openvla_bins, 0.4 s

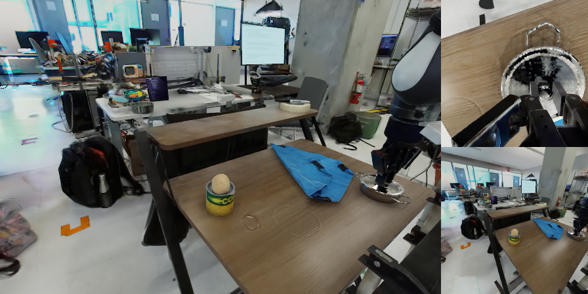R 425 82 584, -4 91 42, -95 10 -31, 17. Camera 355, 3 -91 -42

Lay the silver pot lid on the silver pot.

129 127 125 126 128 127 170
